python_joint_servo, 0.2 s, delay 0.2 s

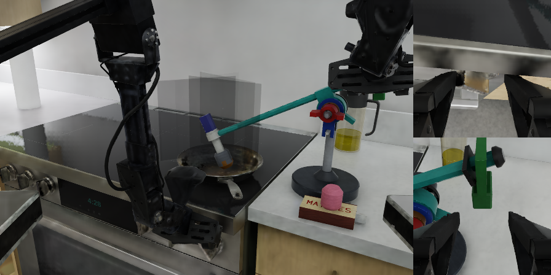R joints 22 5 59 61 -57 -30, 371 -308 262, 82 -45 -34, -44 -89 13, 45. L joints -36 70 14 3 -46 -12, 391 7 -80, 60 -47 -65, -48 -86 18, 44. Camera -290 7 397, 94 0 -33, 0 -100 0
right.servo_j([0.387, 0.089, 1.036, 1.062, -0.995, -0.530])
right.gripper.move(0.045)
left.servo_j([-0.633, 1.221, 0.245, 0.055, -0.796, -0.202])
left.gripper.move(0.044)

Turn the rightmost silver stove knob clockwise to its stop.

right.gripper.move(0.044)
left.servo_j([-0.693, 1.228, 0.280, -0.005, -0.890, -0.181])
